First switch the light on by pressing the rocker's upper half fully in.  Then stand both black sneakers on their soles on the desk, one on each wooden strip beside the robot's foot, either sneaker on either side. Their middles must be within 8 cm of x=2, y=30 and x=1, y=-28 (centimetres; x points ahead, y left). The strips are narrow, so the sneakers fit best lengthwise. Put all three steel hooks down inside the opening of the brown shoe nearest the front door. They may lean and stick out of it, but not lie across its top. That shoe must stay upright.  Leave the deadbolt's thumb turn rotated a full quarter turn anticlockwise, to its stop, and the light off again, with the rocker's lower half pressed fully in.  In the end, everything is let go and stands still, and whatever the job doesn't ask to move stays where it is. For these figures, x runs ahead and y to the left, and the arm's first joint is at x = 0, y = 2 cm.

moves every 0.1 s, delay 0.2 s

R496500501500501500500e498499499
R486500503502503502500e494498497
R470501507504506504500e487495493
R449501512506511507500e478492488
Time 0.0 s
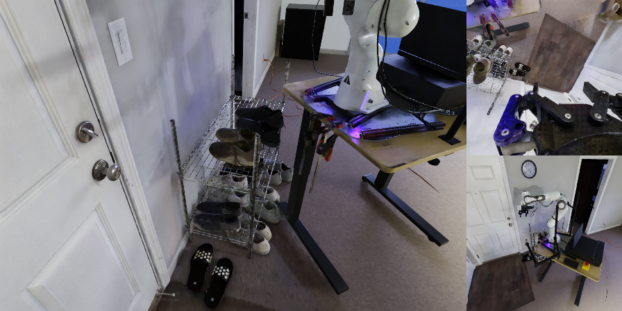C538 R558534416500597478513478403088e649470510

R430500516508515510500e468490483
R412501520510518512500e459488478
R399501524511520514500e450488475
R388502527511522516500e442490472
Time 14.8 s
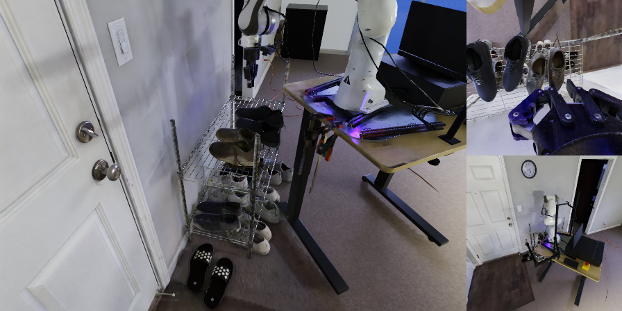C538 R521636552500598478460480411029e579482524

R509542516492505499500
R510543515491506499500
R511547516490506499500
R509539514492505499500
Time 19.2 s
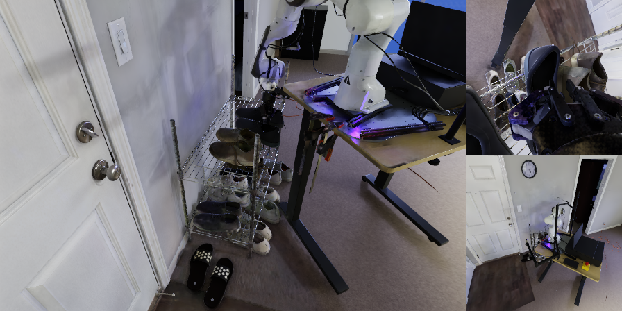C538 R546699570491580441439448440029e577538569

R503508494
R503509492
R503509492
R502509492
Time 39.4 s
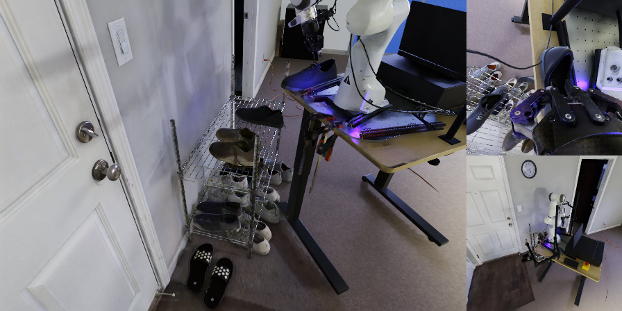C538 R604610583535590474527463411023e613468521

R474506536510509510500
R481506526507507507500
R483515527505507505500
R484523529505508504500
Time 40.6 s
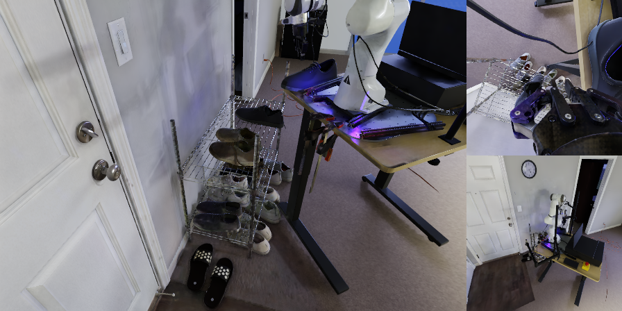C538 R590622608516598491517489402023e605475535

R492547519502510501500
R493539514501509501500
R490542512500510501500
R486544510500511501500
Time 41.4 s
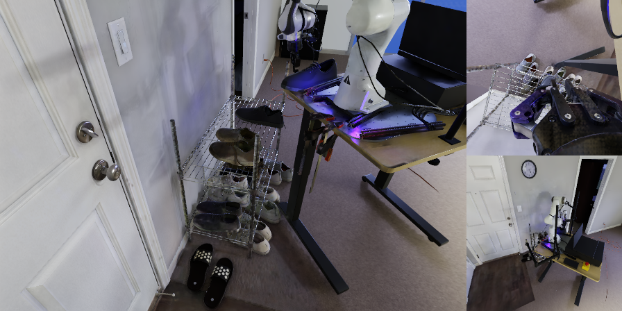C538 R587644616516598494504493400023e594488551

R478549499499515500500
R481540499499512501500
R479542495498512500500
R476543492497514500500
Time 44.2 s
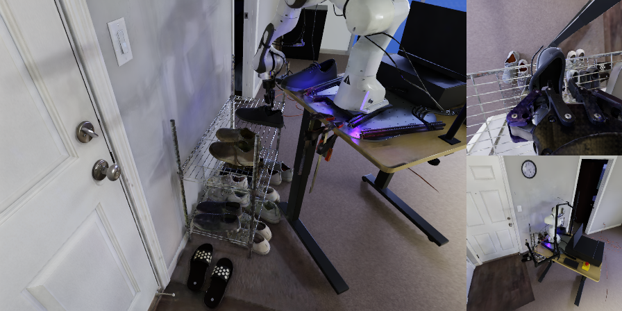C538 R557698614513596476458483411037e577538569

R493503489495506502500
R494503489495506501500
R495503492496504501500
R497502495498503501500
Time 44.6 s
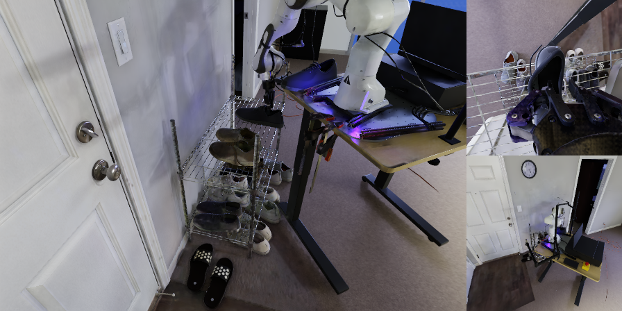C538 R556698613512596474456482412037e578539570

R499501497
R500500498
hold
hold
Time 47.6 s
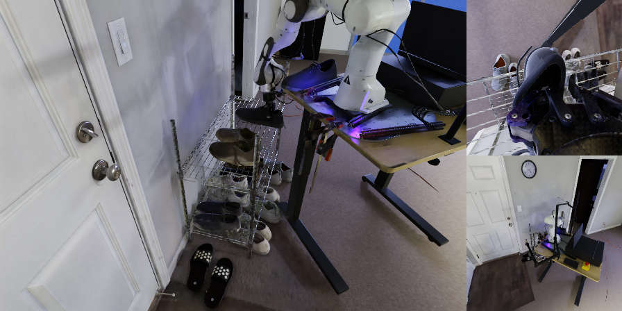C538 R557714605510595470453478415037e579552571

R500514503
R500514503502499500463
R500514503502499500463
R499514502502499500466
R498513498501498501476
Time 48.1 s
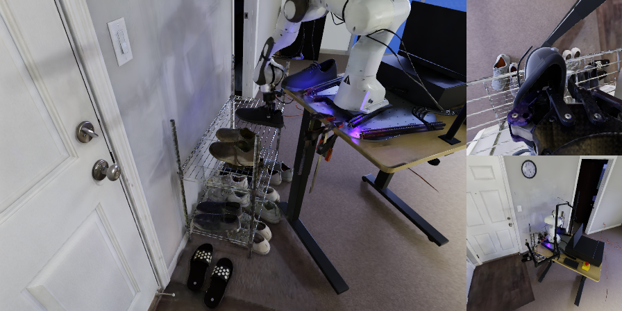C538 R557714606510595470453478415029e579552571

R499513500502498500486
R501512503502498500492
R501512503502498500492
R501512503502498500492
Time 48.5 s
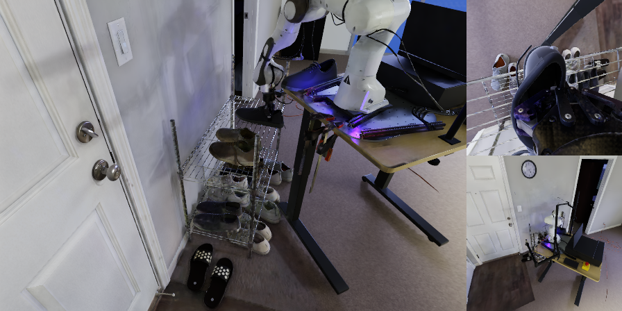C538 R557715605510595469453477415008e579553571

R501512503
R501512503
R501512503
R501512503
R501512503
R501512503
R501512503
R501512503
R501512503
R501512503
R501512503
R501512503
R500497501
R500482500
R500463500
R500445500
R502432499
R504423499
R502419493
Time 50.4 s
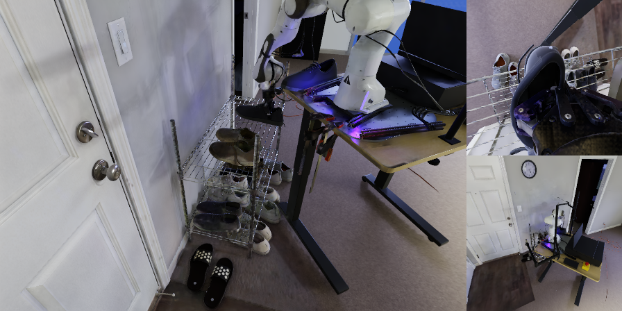C538 R555708606509595470453478415007e579547571

R500418487
R492432475500496499493
R485446466500495498493
R481459462500494498493
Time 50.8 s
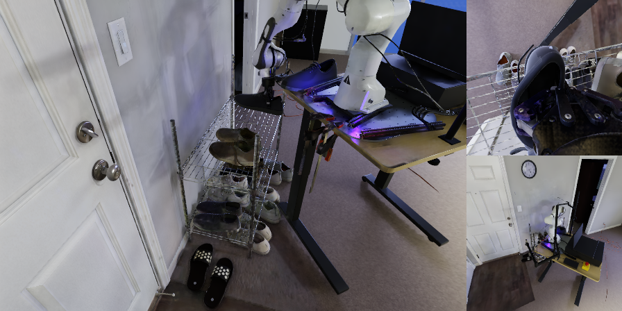C538 R553690606509595471453478414007e579531569

R478470460501493497493
R476476461502493498493
R474479463502493498493
R483482475503495498493
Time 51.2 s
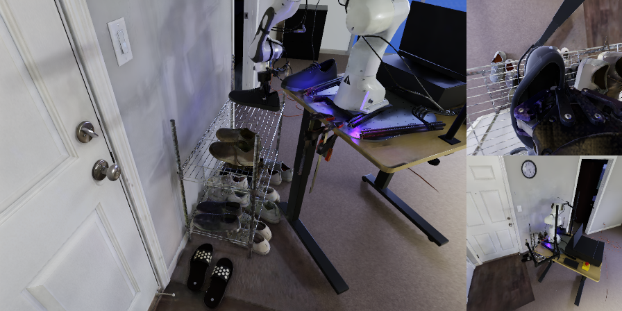C538 R545680596509595470456477413007e577520564

R483482478503495499493
R481482478503495499493
R476481475503494499493
R482483481504495499493
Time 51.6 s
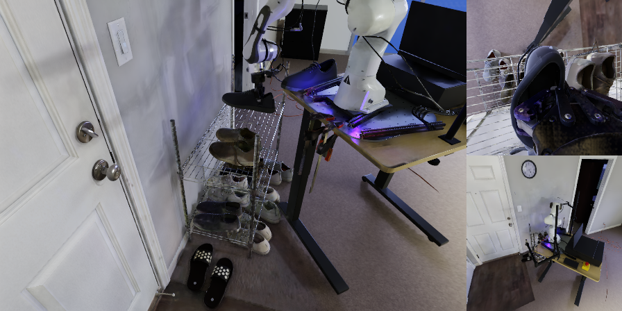C538 R537678586511594469459476412007e573518560

R480483479504494499493
R479482477504494499493
R475482473503494500493
R482483480503495500493
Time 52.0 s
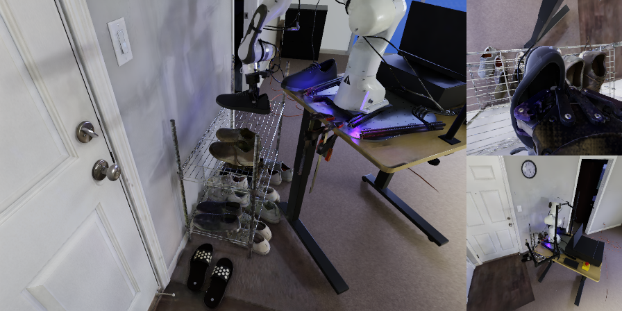C538 R529676578513595470462477410007e570516556

R481482479503495499493
R481480478503494499493
R477478474503494499493
R483480480503494499493
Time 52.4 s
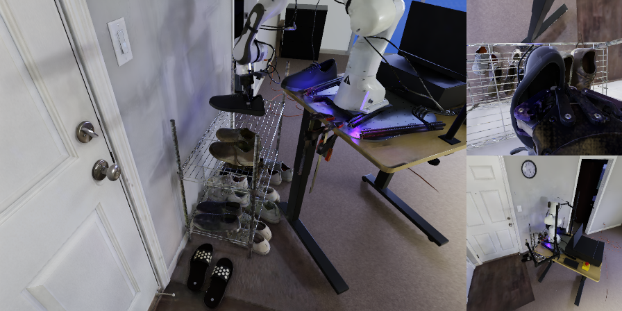C538 R521674570513595470466476409007e567515552

R485476477503494498493
R486472476503493498493
R484468472503492498493
R490472479503493499493
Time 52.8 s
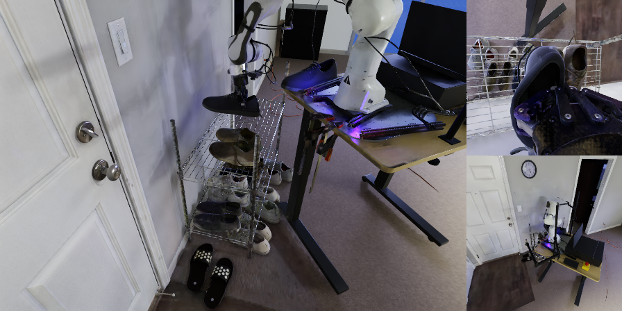C538 R514671562514595471469477408007e564513548

R490462473503492499493
R492453467503490499493
R496440462503488498493
R499430459503487499493
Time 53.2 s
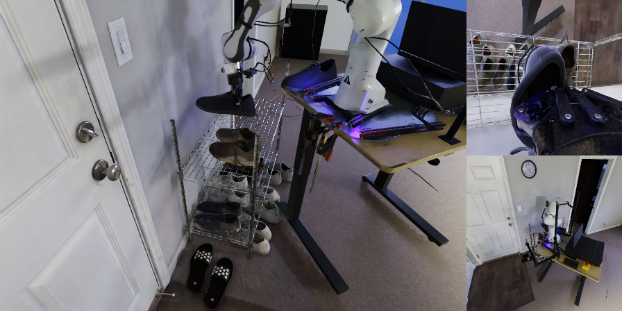C538 R507665553515595472475476406007e563509543

R505423460504487499493
R511421463504487499493
R516420465504487499493
R518421467504487499493
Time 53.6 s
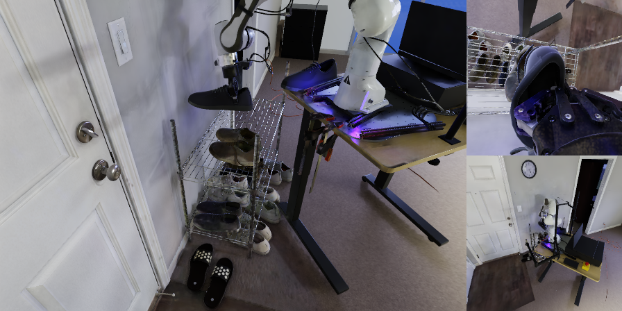C538 R503649540518595473485475404007e567498535

R519423468505486500493
R518424467505486500493
R517425467504486500493
R515425466504486501493
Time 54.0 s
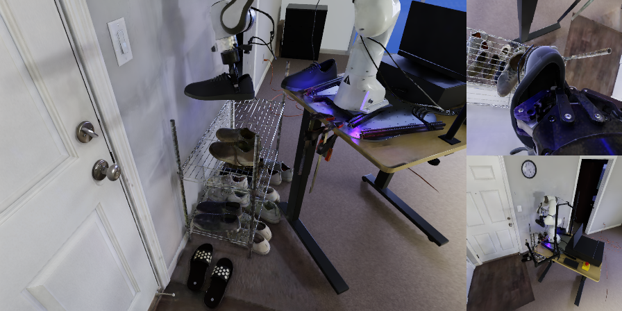C538 R505628528522594475496476403007e576485526

R512444478503490501493
R510464488502494502493
R508482498501497502493
R507493502
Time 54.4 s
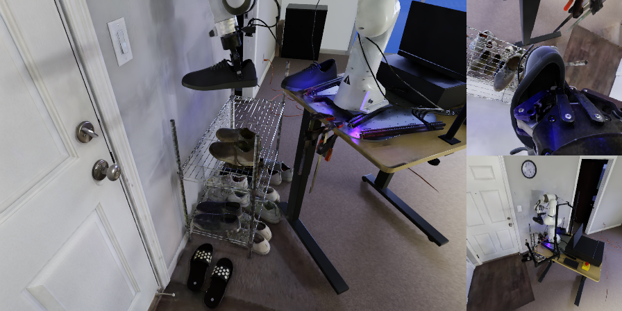C538 R507610518525595481507478403007e585476517

R505496503
R502495503
R500494504
R499493503
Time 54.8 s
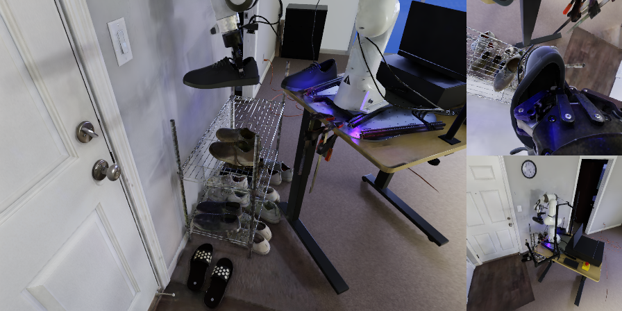C538 R509608517526595481508478403007e587474514

R500495501
R500497500
hold
hold
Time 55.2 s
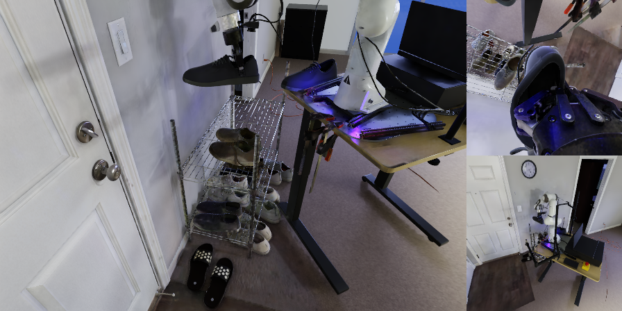C538 R509607518524595481509479403007e588474514

R499502499
R498502499
R498502496e498501500
R497502487500499500493e498500497
R496502472e498500492
R497502454500498501493e499499486
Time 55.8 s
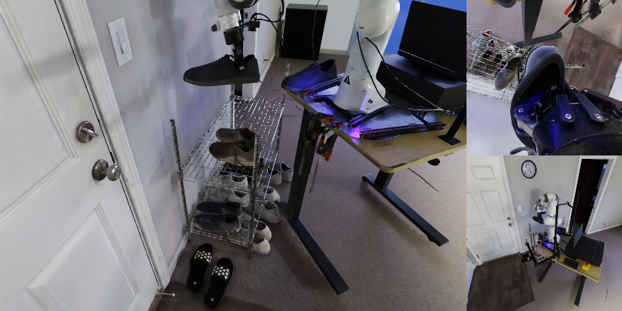C538 R510606518524595482509479403007e589473513

R499503436500498501493e501497480
R504502421501498501493e504496475
R511501408502498500493e507495470
R520500398502497500493e512493467
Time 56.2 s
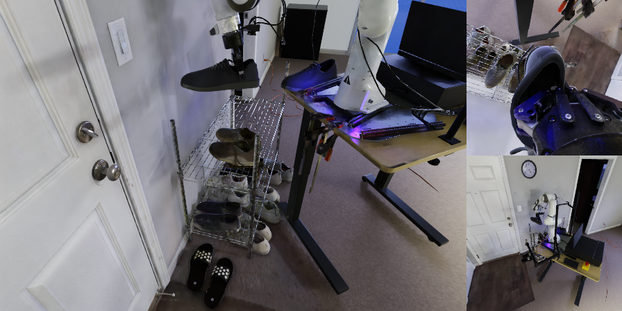C538 R509607504524595480512477403007e588473510

R531500390502497501493e516493465
R543500387501497501493e522492465
R556500386502498500493e527492466
R570501389502498500493e531492467
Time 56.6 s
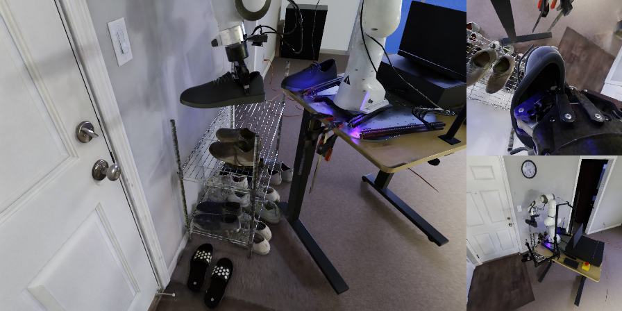C538 R515608472526595481517476404007e590472500

R582501393503498500493e535492470
R595501401503498500493e539492475
R605501412503498500493e543492480
R613501425503498500493e545492487
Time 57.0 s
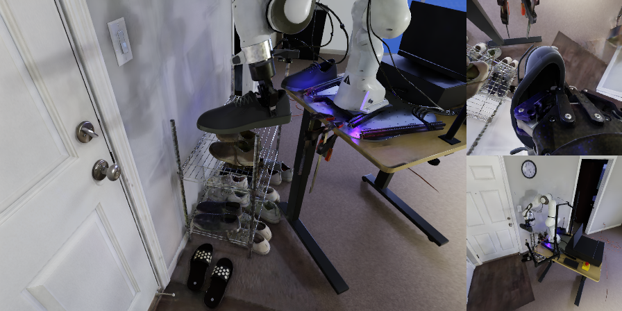C538 R536609436528594482521476405007e598470490

R619501439503498500493e546493493
R623502454504499501493e547493499
R624502469504499501493e546494505
R622503483504499502493e544494512
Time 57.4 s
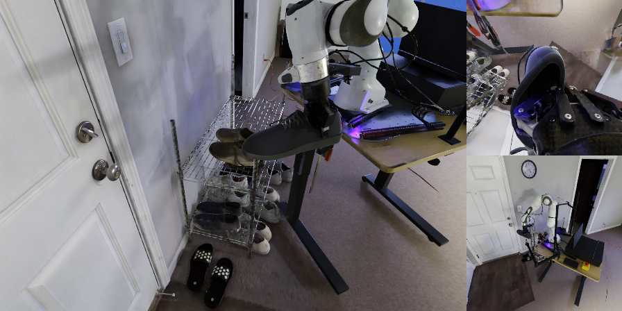C538 R572611411530594485525477406007e609468485

R618502496504500502493e541495518
R612502507504500502493e537496523
R604501518503500502493e532496527
R594501526503500503493e527497530
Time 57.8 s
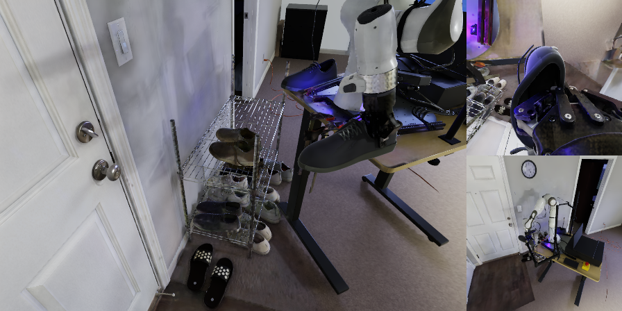C538 R610613404530595489528480406007e621467486

R585501532502501503493e522498532
R575501536502501503493e516498532
R565501537502501503493e512499532
R556501537e508499530
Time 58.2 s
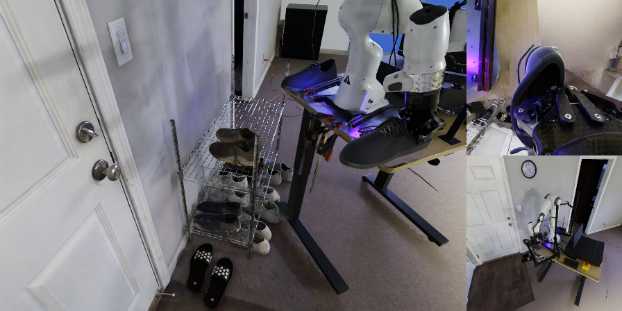C538 R639614412529595492530484406007e629466493

R547500535e504500528
R539500533500501502493e501500526
R532500529e500500523
R526499524e499500519
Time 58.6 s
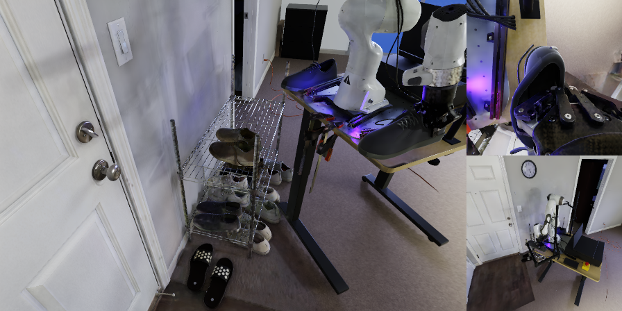C538 R655616423527596494530485406007e631466501

R521498518e498500515
R516498512e499500511
R513498507e499500506
R510498503
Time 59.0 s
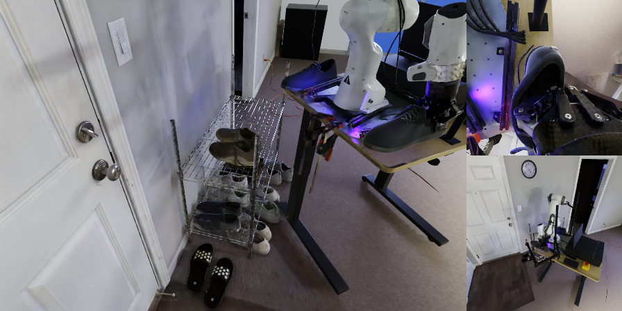C538 R661616430526596493530485406007e631466506

R509498501
R509498500
R509498500
R509498500
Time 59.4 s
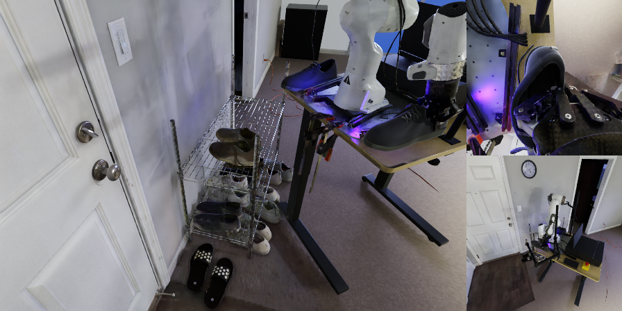C538 R661616431525596493530485406007e631466507

R509498500
R507498499
R505499499
R503499498
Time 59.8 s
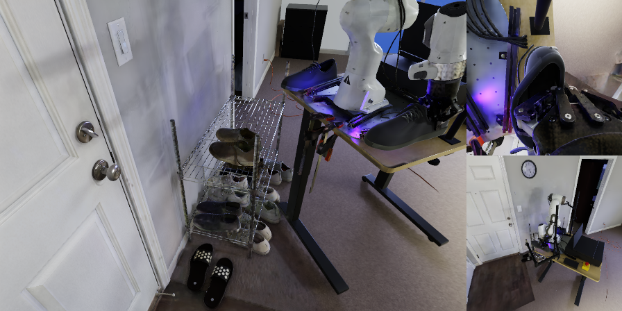C538 R663616432525596493529486405007e631466507

R502500499
hold
hold
hold
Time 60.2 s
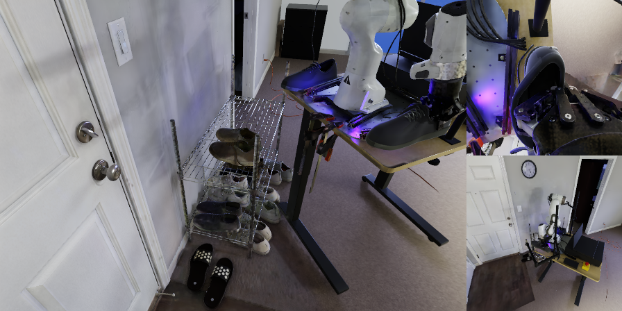C538 R664615431526596493529485405007e631466507

hold
R499504500
R499507500
R499509500
R499511499
R499512497
R500512497
